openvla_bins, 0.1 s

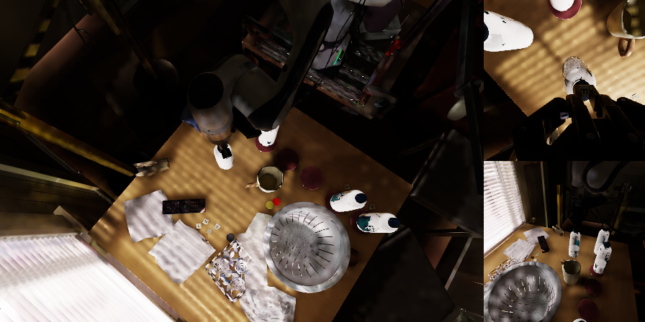R -60 -52 815, 3 23 97, 34 91 -23, 18. Camera 1009, -1 -23 -97

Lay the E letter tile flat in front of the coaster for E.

142 130 130 131 127 115 0
